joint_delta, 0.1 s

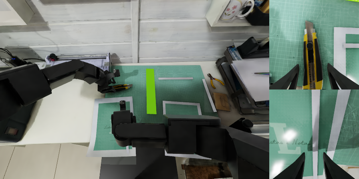R joints -26 -1 89 -88 -38 -82 78, 329 73 27, -2 2 -100, 11 -99 -2, 35. L joints 48 -33 -78 63 34 -43 -22, 555 144 40, 8 -50 -86, -99 -14 -2, 56. Torso joints 19. Base. Camera 217 26 614, 49 0 -87, 0 -100 -1

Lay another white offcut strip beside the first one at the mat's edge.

R499500502500495500502501 L500500500500500500500501
